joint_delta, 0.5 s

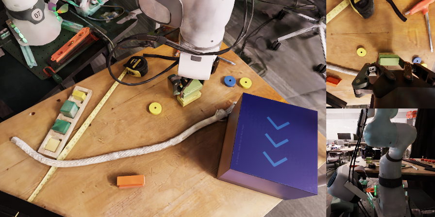R joints 16 25 -5 -111 4 136 24, 611 118 49, -2 1 -100, 28 96 1, 64. Camera 779 -190 588, -30 35 -89, 75 66 0

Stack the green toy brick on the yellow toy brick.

R504507496490491530506460
